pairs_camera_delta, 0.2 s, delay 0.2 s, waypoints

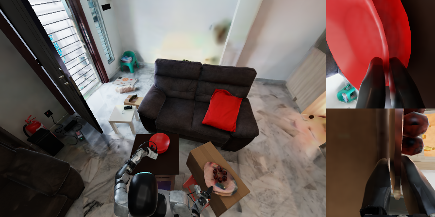R 349 573 931, 73 -41 55, 7 -75 -66, 11. L -79 334 1068, 45 8 89, -37 93 10, 7. Camera 1808, -2 -70 -71

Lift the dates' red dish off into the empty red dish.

R: position x=+3 y=+10 z=+7 rotation rx=-0.1 ry=+0.4 rz=+0.7 grip=-11 | L: position x=-2 y=+11 z=+14 rotation rx=+0.2 ry=-0.9 rz=+0.9 grip=-7
